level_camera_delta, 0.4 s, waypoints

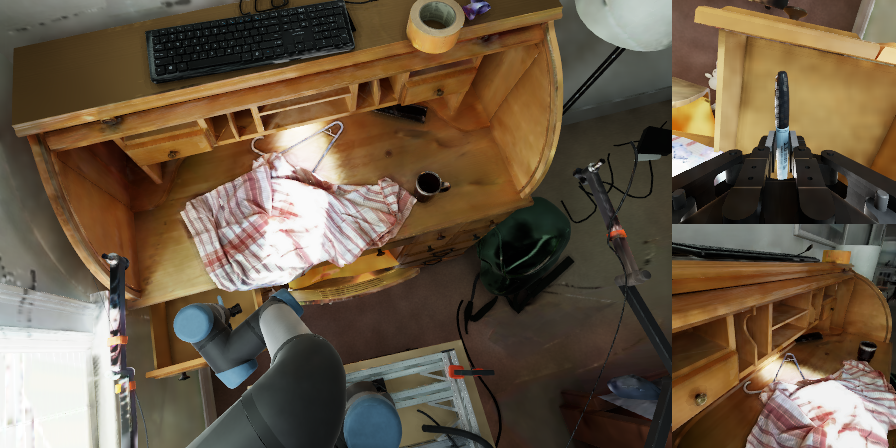R -311 1072 99, -7 99 13, -90 -1 -44, 11. Camera 1260, 0 94 33, 100 0 0

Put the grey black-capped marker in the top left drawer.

R492586501501503499489
